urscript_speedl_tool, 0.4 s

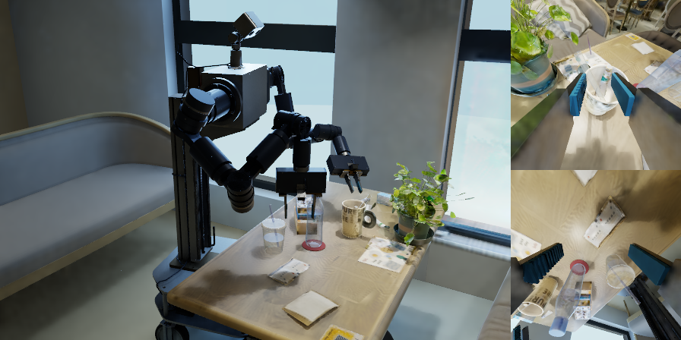R 146 689 1457, -1 100 0, -100 -1 0, 83. L 398 726 1765, 15 52 -84, -96 -13 -26, 31. Base. Camera 899, 0 34 94, 100 0 0

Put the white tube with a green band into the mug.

speedl(in_tool([0.000, 0.000, 0.000, 0.00, 0.00, 0.00]), a=5) # right
rq_move(26) # right
speedl(in_tool([-0.055, -0.079, -0.055, -0.19, 0.65, -1.47]), a=5) # left
rq_move(174) # left
set_base([0.000, 0.000, 0.007])
